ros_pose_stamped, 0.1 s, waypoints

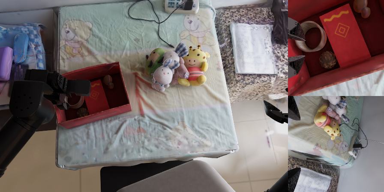R 367 -441 225, 75 32 -58, 38 -92 -2, 92. L 438 303 109, 0 0 -100, -99 16 0, 30. Camera 179 25 992, 28 -2 -96, -9 -100 0
right_pose: {position: {x: 0.3669, y: -0.4406, z: 0.2254}, orientation: {x: -0.873, y: -0.170, z: -0.446, w: 0.098}}
right_gripper: {position: 0.0924}
left_pose: {position: {x: 0.4380, y: 0.3025, z: 0.1094}, orientation: {x: 0.648, y: -0.761, z: -0.002, w: 0.001}}
left_gripper: {position: 0.0301}

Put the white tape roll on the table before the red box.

left_pose: {position: {x: 0.4331, y: 0.3081, z: 0.0869}, orientation: {x: 0.647, y: -0.762, z: -0.002, w: 0.001}}
left_gripper: {position: 0.0299}
